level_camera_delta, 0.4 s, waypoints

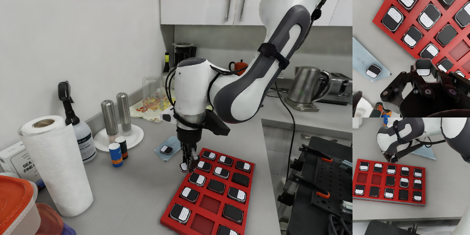R 46 415 429, 2 100 0, 25 -1 -97, 40. Camera 483, 1 48 88, 100 -2 0

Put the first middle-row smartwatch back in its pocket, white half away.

R526498364501564503460
